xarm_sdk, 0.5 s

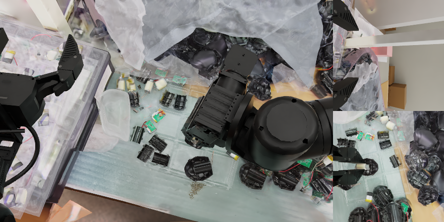R 333 -30 52, 5 9 -99, -51 -85 -10, 15. L 480 242 257, 95 -13 -29, -14 -99 -1, 108. Camera 175 44 750, 30 -1 -95, -4 -100 0
right.set_servo_cartesian([333.1, -30.4, 51.5, -174.2, 0.1, -30.7])
right.set_gripper_position(119)
left.set_servo_cartesian([480.3, 242.0, 256.6, -177.2, -72.9, -10.7])
left.set_gripper_position(850)

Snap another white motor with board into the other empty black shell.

right.set_servo_cartesian([333.8, -31.8, 40.6, -174.1, 0.1, -30.8])
right.set_gripper_position(0)
